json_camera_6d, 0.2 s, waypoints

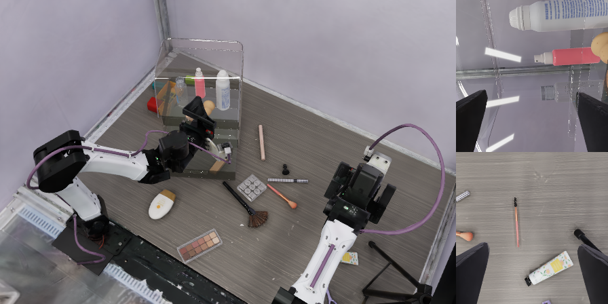R 330 116 1105, 41 -19 89, 85 44 -29, 88. L -84 -117 1237, 47 -72 52, -7 55 83, 88. Camera 1215, 0 -54 -84
{"right": {"position": [0.330, 0.116, 1.105], "rotation": [0.335, -0.877, -0.344, 0.850, 0.439, -0.292], "gripper": 0.088}, "left": {"position": [-0.084, -0.117, 1.237], "rotation": [0.882, 0.422, -0.209, -0.068, 0.554, 0.830], "gripper": 0.088}}

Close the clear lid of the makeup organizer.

{"right": {"position": [0.330, 0.116, 1.105], "rotation": [0.334, -0.878, -0.344, 0.850, 0.438, -0.292], "gripper": 0.089}, "left": {"position": [-0.084, -0.117, 1.252], "rotation": [0.879, 0.405, -0.250, -0.012, 0.545, 0.839], "gripper": 0.089}}
